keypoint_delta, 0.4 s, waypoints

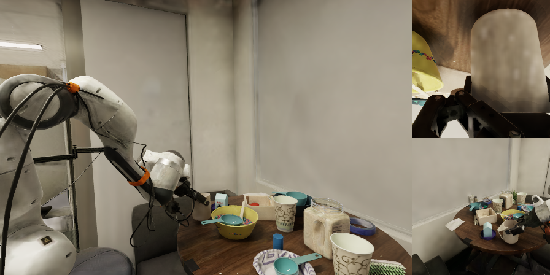R -25 331 856, 62 65 44, -59 1 81, 79. Camera 406, 0 6 100, 100 2 0

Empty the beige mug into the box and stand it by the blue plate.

R506503506507498493497497509
